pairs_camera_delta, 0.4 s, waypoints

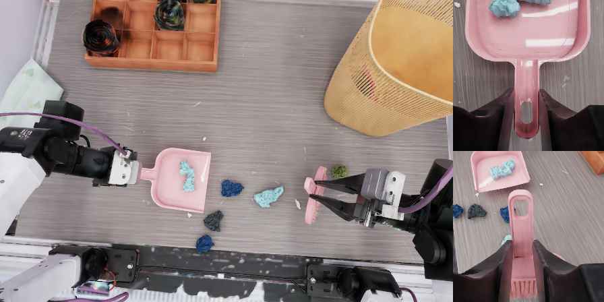R 169 71 534, -91 -26 32, 33 -93 17, 22. L -201 49 655, 73 22 65, -12 97 -19, 25. Camera 751, 0 -18 -98

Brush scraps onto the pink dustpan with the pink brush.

R: position x=-3 y=+9 z=+3 rotation rx=-0.6 ry=+2.8 rz=-1.4 grip=-22 | L: position x=+0 y=+0 z=+0 rotation rx=+0.1 ry=+0.0 rz=+0.0 grip=-25
